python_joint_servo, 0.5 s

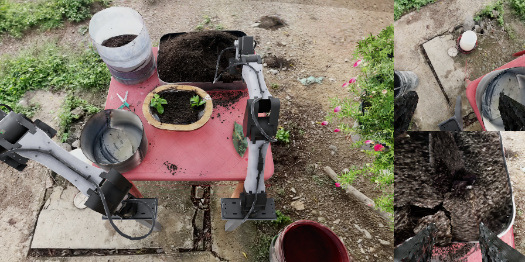R joints 1 131 120 -39 0 0, 601 -214 152, 64 2 -76, 3 -100 0, 50. L joints 61 73 95 -82 0 -1, 127 466 312, 24 44 -87, 88 -48 0, 94. Camera -164 -36 962, 47 1 -88, 0 -100 -1
right.servo_j([0.024, 2.279, 2.090, -0.679, -0.004, -0.007])
right.gripper.move(0.050)
left.servo_j([1.062, 1.271, 1.652, -1.428, -0.002, -0.013])
left.gripper.move(0.094)

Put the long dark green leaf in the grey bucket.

right.servo_j([0.021, 1.712, 1.169, -0.488, -0.010, -0.020])
right.gripper.move(0.072)
